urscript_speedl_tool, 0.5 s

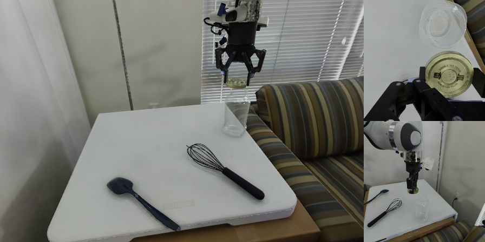R 163 218 614, 0 100 0, 91 0 -42, 65. Camera 433, -1 50 87, 100 3 0

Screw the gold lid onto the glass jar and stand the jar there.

speedl(in_tool([0.016, 0.003, -0.002, -0.01, 0.00, -0.03]), a=5)
rq_move(185)
